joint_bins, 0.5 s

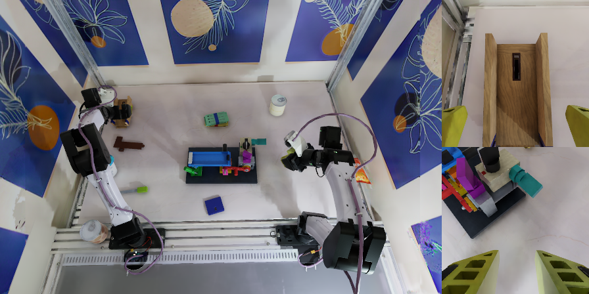R joints -9 60 45 -47 -35 -47, 255 -253 149, 48 50 -72, 72 -69 0, 31. L joints 21 126 94 -15 16 15, 556 467 76, 70 -1 -71, -1 -100 2, 92. Camera -169 -15 949, 51 1 -86, -2 -100 -2

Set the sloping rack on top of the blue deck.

125 128 126 129 128 127 86 128 128 128 128 128 128 255
